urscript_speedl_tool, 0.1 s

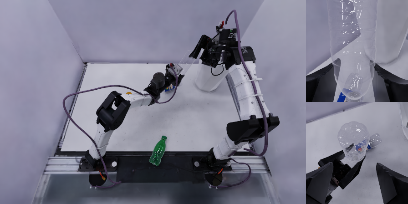R 221 497 551, -24 57 78, 89 45 -5, 79. L 155 631 582, 73 -11 68, 69 16 -71, 55. Camera 854, 0 86 51, 100 0 0

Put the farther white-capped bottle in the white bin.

speedl(in_tool([0.003, -0.004, 0.110, 0.02, 0.02, 0.02]), a=5) # right
rq_move(0) # right
speedl(in_tool([0.000, 0.000, 0.000, 0.00, 0.00, 0.00]), a=5) # left
rq_move(216) # left
